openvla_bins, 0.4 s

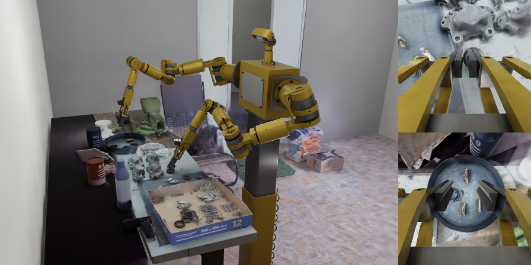R -478 -53 2228, -29 93 23, -35 -32 88, 43. L -147 170 1916, -51 82 26, -9 -35 93, 8. Camera 869, 0 -94 -34

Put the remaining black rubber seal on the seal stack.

128 128 128 128 128 128 123 126 136 133 127 128 128 12
